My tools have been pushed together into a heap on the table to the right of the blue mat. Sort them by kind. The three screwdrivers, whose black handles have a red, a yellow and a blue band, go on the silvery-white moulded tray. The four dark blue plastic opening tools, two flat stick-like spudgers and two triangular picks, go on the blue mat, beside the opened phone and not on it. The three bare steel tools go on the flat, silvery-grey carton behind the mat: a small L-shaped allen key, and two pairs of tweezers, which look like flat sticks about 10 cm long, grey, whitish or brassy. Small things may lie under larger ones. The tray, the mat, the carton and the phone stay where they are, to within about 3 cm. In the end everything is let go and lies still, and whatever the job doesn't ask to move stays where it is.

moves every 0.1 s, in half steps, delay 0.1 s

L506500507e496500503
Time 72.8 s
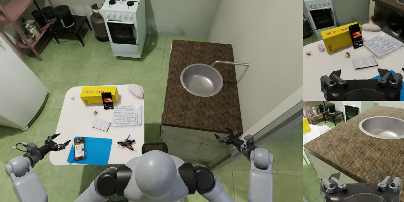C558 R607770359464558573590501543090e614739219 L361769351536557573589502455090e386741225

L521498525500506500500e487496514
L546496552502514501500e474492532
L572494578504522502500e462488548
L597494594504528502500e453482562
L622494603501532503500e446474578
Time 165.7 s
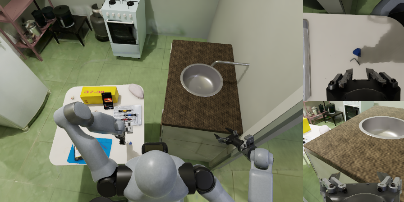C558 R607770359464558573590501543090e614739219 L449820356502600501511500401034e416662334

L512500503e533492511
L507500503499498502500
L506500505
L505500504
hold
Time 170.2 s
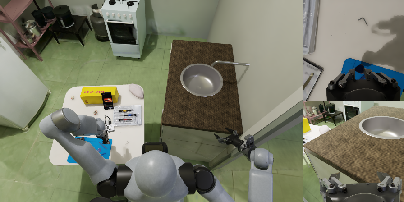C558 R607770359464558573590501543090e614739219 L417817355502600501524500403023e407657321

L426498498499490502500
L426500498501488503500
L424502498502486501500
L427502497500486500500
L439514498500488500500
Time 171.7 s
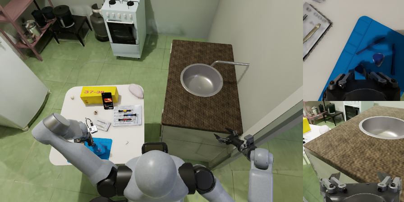C558 R607770359464558573590501543090e614739219 L389825354502600501541500409023e396665319

L500512500
L497512501
L498508499500500500514
L497502501500500500512
L499500502500500500508
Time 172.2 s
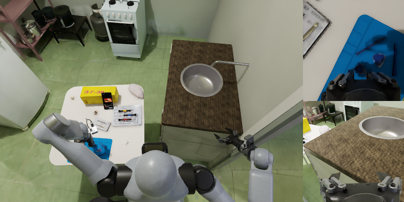C558 R607770359464558573590501543090e614739219 L389827354502600501541500409029e395667320

hold
hold
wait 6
L501474498
L501448498
L527448504502496501478
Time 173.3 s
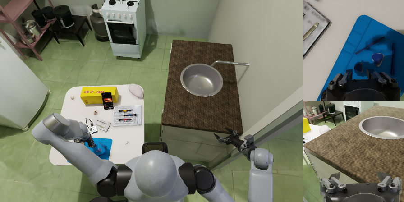C558 R607770359464558573590501543090e614739219 L389823354502600501541500409034e397664319

L555462501502492501478
L568472496500494500484
L571486500500496500500
L575498500500496500500
L580506495501494498500
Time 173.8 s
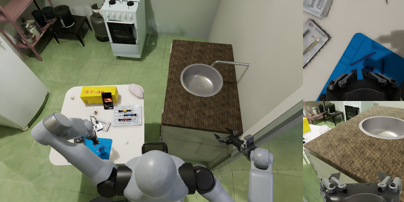C558 R607770359464558573590501543090e614739219 L404817354501600501547501412012e401658317

L553504496
L553504496500496500500
L563504498500492500500
L580506495498494499500
L553504496
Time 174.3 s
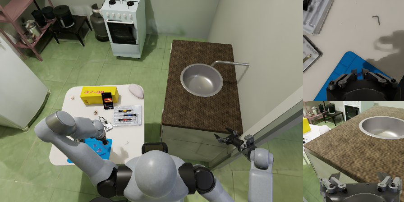C558 R607770359464558573590501543090e614739219 L419818353501600501554501416012e404659320

L554502497500496500500
L563504496502488501500
L573506494501490498500e538500537
L554504494e544494534
L538502498499496502500
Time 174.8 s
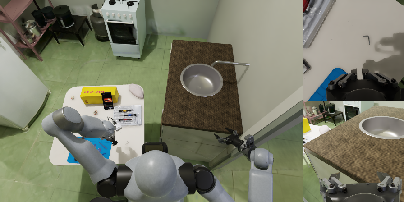C558 R607770359464558573590501543090e614739219 L433819353502600502559500419012e408660326

L537502497499492502500
L537504497500492500500
L529504498e533496520
L523502498500496500500e538492518
L516500499
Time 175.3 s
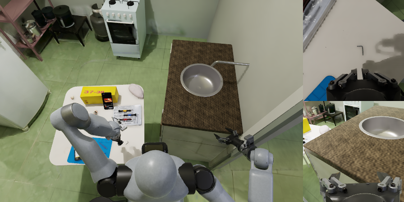C558 R607770359464558573590501543090e614739219 L441820353501600502564500423012e414660331

L512500497500496500500
L512502499
L512502499e522496510
L512502499499498502500e525496512
L510500498
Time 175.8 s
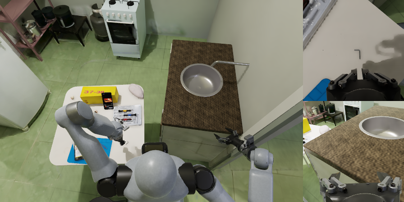C558 R607770359464558573590501543090e614739219 L445820352501600501567500425012e418659333

L507500499
hold
hold
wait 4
L517520517
L534538531
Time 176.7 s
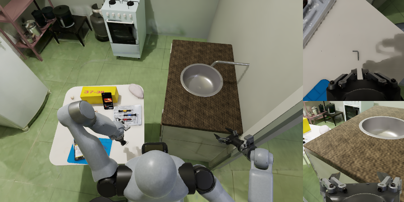C558 R607770359464558573590501543090e614739219 L446821353500600501567500426012e421661336

L528528526
L513526515
L507532510
L505528504
L503514504e483520508
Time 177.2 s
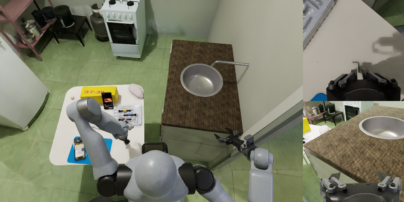C558 R607770359464558573590501543090e614739219 L450829356501600501567500425012e423667343

L500506504503500499488e482510500
L500502504503500499488
L498502504502500501494
hold
hold
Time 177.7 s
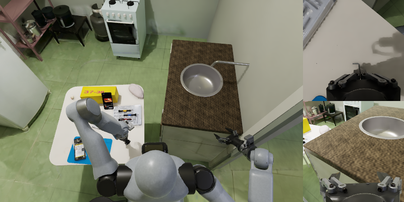C558 R607770359464558573590501543090e614739219 L451830357501600502567501425002e422668343

hold
L500484500
L500470500
L501440503
L501420503
L502446505
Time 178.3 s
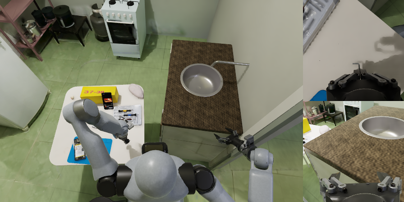C558 R607770359464558573590501543090e614739219 L450820356500600501566501425002e422663339

L503480504
hold
hold
L478498518499508497499
L454498538499516497499
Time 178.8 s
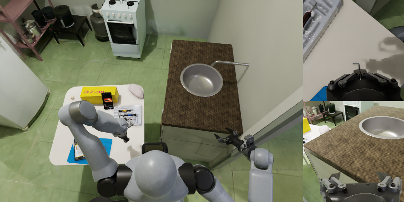C558 R607770359464558573590501543090e614739219 L450817357501600501565501424002e421659334

L448498544502512501499e506492496
L451496543502514501499e517490501
L445496547502520501499
L437496555502520501499
L462498533502510501499
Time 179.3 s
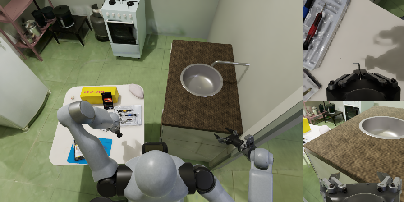C558 R607770359464558573590501543090e614739219 L438817367502600501551500414002e420658334

L462498533502512501499
L453498540500522500499
L442498548500522500499
L444498549500524500499
L442498548502528501499
